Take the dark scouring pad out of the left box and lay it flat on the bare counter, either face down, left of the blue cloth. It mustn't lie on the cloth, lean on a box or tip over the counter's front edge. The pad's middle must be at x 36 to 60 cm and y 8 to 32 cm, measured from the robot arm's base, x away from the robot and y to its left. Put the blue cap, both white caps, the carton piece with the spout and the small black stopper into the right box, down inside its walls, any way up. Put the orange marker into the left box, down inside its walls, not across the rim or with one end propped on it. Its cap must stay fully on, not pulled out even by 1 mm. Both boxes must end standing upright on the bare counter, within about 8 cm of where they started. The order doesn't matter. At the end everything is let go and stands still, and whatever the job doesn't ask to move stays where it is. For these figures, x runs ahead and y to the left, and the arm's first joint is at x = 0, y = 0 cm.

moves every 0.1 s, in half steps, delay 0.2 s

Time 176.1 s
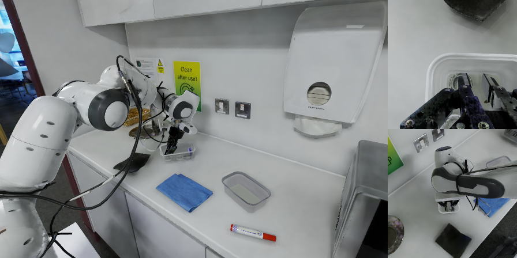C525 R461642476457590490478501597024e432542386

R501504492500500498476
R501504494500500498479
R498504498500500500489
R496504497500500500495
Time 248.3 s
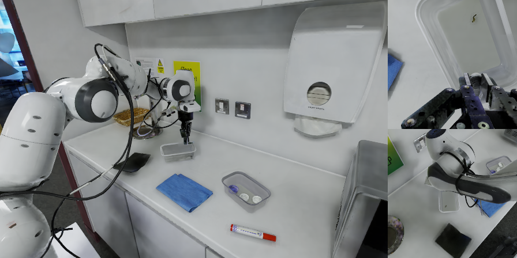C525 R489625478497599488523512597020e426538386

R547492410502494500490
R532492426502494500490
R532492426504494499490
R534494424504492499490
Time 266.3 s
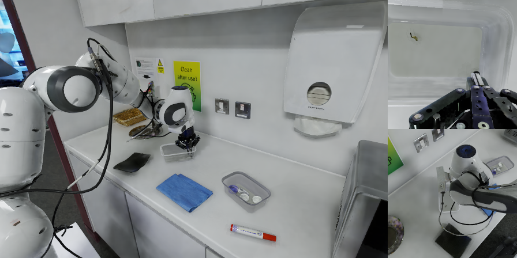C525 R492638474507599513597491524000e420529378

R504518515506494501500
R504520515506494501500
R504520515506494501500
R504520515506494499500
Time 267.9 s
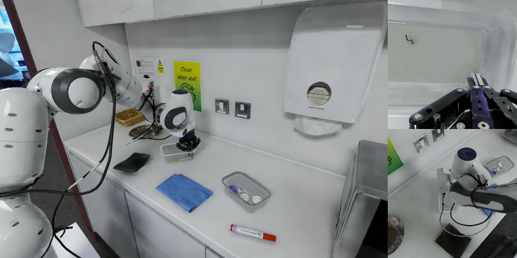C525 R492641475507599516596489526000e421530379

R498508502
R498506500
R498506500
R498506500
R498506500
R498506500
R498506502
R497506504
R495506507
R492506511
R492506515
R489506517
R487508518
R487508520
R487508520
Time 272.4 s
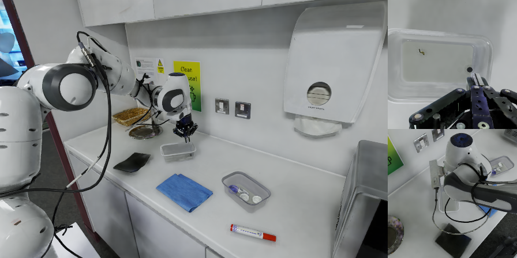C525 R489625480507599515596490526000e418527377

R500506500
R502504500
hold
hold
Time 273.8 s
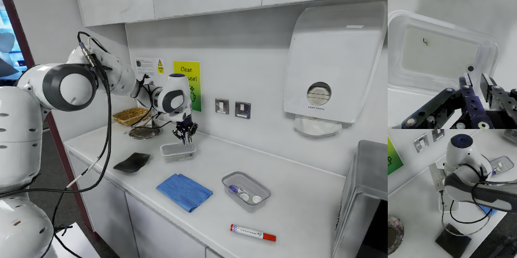C525 R489626479506599514588488545020e418527377

R509498509492444501500
R508500511492442501500
R508500511494442501500
R509500509493442503500
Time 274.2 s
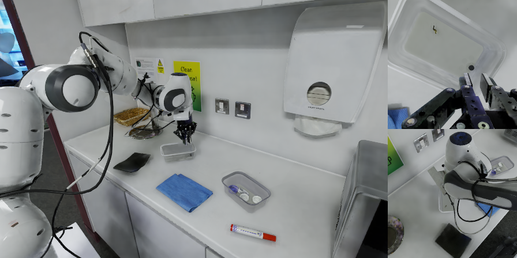C525 R489625479504599512573489567020e420528377

R509500509491444503500
R509498509491444503500
R508498511494442501500
R508498511494442501500
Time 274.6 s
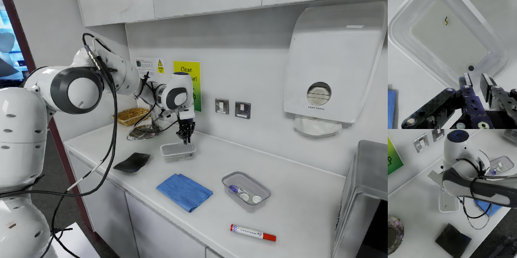C525 R489625479502600509553491584020e421529378

R509500509494442501500
R509498507491444503500
R509498507491444503500
R509498509493442503500
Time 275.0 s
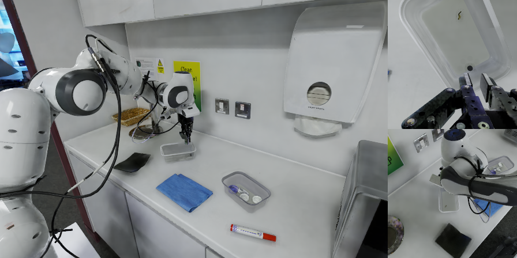C525 R490625479501600507532493595020e423530379

R509500509493442503500
R509500507493444503500
R509500507493448503500
R509498507493454503500
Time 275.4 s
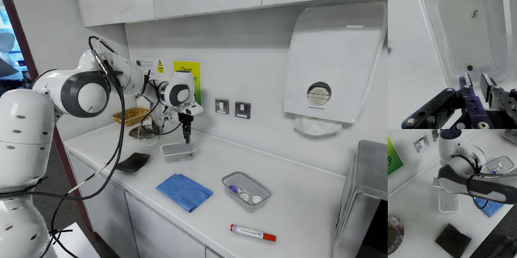C525 R490625479501600503505497600020e424532380

R509498507495468503500
R507498509497478504500
R507498507499486504500
R505498507499490504500
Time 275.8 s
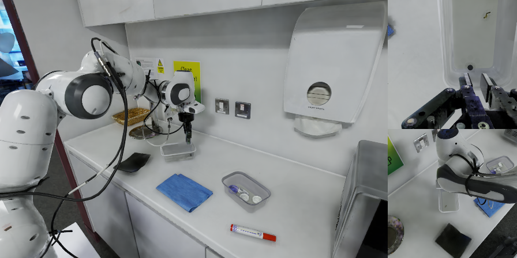C525 R490625479501600500484500599020e425533381

R505498505499492504500
R505498505499492504500
R505500505499494504500
R505502505
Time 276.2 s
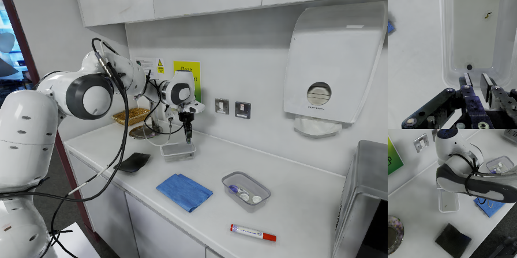C525 R491625479501600500481500598020e426533381

R501502504
hold
hold
hold
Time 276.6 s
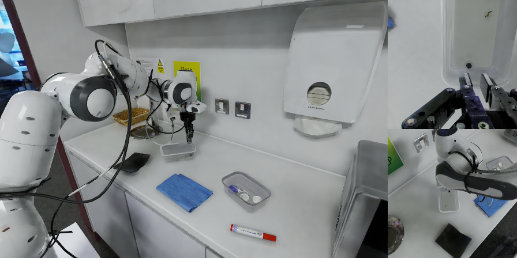C525 R491625480499600500478500598020e427535381

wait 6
R498512498
R498526498
R498540498
R498550498
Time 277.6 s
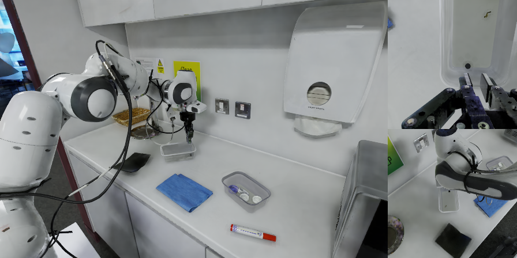C525 R491625480499600500478500598020e427535382

R500570502
R502586502
R504582503
R504572503
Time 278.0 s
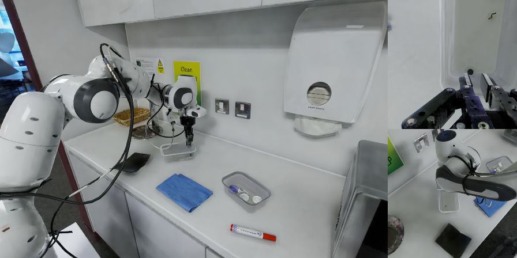C525 R491632480498600499478501598020e428536383

R504548503
R504530503
R504514501
R502508500
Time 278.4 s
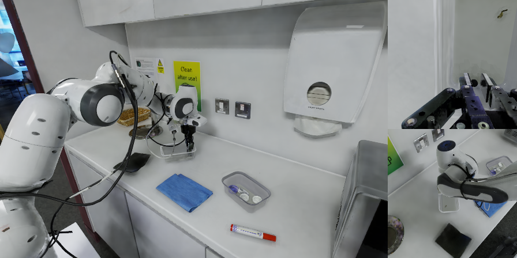C525 R491642480498600499478501598020e430539385

R502506500
R502506500
R502506500
R502506500
R500506498501502496480
R501502496501502496480
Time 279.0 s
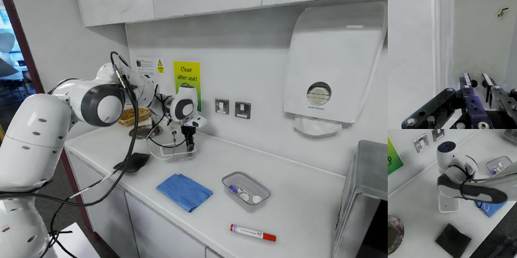C525 R491642480498600499478500598020e430539385

R501500496500502498484
R499496496500502498492
R499496496500502500492
R499496496500502500492
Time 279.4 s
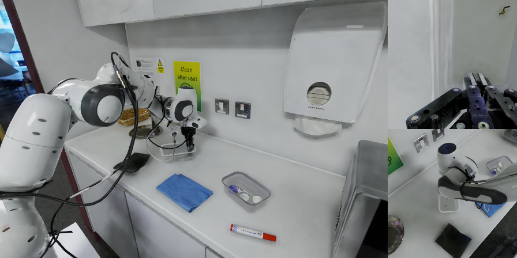C525 R491643481499600500478500597007e430539385

R498496498
hold
hold
hold
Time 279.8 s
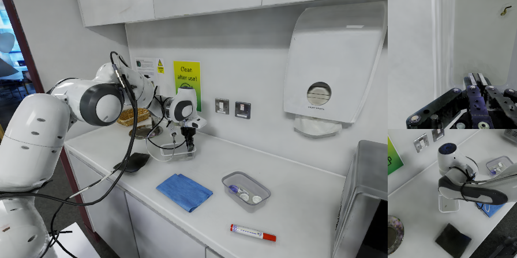C525 R491643480500600500478500598007e430539385

R498494500
R498490500
R496478499
R494470499
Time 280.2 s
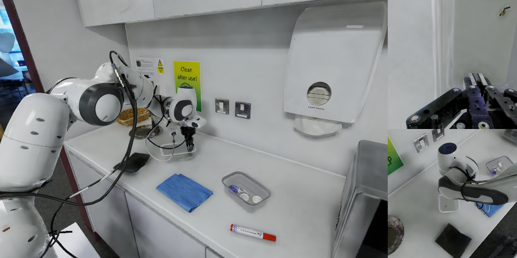C525 R491643480500600500478500598007e429538384

R488450498
R485436496
R481420495
R479410495
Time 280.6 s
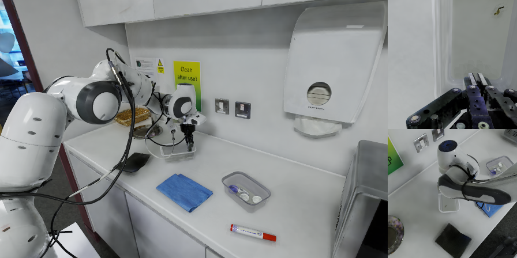C525 R491638481501600501478499598007e428537383

R482434497
R486460500
R491486503
R493502505497500506492
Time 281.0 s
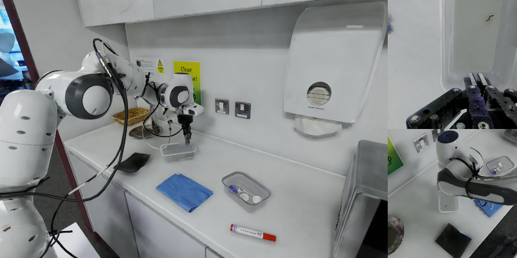C525 R489626479502600501478499598007e425533380

R495504505497500506492
R495504505497500506492
R497504508
R500502512
